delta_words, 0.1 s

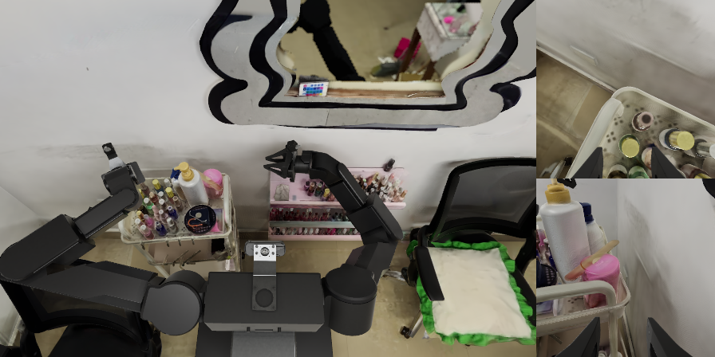R 9 878 611, -97 18 17, 18 0 98, 30. L -432 869 549, -31 78 55, 87 0 49, 29. Camera 1218, 1 85 53, 100 -1 0

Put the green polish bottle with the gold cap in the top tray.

R right 0 open 1 L right 2 up 6 away 4 tipaway 1 tipleft 1 open 1
